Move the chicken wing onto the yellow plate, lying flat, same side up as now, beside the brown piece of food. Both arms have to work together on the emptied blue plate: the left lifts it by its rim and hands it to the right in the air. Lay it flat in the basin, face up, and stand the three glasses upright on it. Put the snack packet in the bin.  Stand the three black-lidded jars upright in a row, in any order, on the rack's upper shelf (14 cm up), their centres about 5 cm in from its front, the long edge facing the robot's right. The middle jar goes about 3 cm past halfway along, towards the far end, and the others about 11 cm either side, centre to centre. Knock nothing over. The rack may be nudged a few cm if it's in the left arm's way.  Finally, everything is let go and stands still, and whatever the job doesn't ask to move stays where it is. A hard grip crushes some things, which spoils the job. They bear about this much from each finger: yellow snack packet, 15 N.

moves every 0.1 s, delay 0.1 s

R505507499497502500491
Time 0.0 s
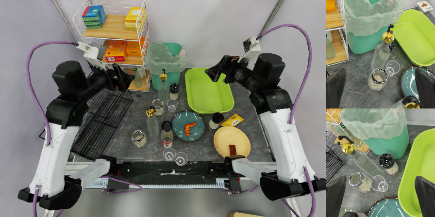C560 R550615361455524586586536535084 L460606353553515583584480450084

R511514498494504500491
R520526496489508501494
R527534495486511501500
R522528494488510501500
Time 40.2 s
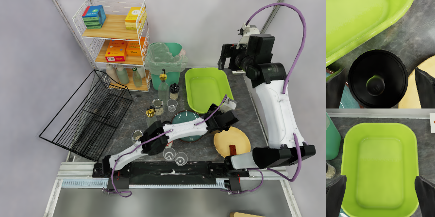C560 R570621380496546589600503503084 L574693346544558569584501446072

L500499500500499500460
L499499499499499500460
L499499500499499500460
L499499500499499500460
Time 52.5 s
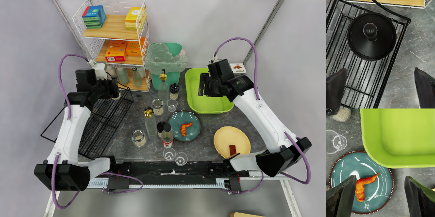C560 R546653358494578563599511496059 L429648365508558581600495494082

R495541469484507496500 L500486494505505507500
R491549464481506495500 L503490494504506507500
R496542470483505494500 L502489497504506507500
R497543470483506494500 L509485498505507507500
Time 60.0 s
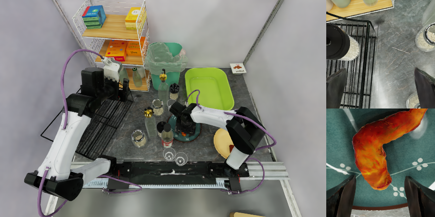C560 R524710328504599513597499476059 L446639358524554581595506468082

hold
R501500499499500500460
R500501499499500500460
R500500499499500500460
R500500499499500500470
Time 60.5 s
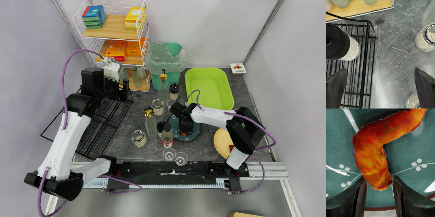C560 R524710328504599513597499476031 L446639358524554581595506468082

R500500499499500500470
R499500499499500500470
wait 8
R497486502501500502490
R496472503
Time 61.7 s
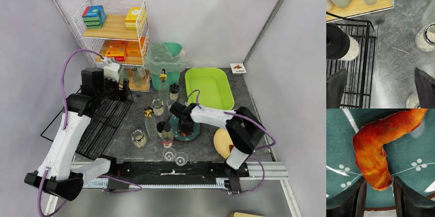C560 R524710328504599513597499476031 L446639358524554580595506468082

R497459503502502503490
R499449504504504504490
R515454499503511503490
R529461494503517503490
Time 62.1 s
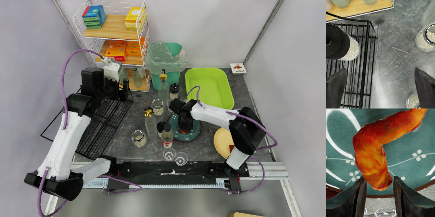C560 R523702329503599513597500475031 L446639358524554580595506468082

R541471491502523502490
R547481487501525501490
R541490485500521500490
R541493486500521500490
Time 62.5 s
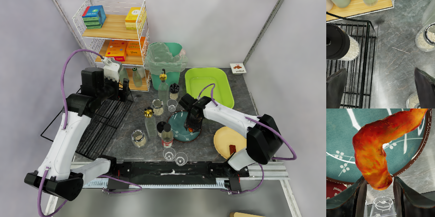C560 R534696329504599514590503457031 L446639358524554580595506468082

R541493487501521500490
R540493489501520500490
R542493488501520500490
R544495488501520500490
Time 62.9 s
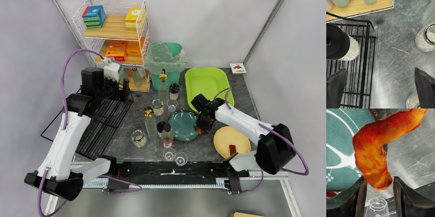C560 R547694326506599512579503439031 L446639358524554580595506468082

R542497487501519499490
R543498486501520499490
R543499486501520499490
R539501487501518499490
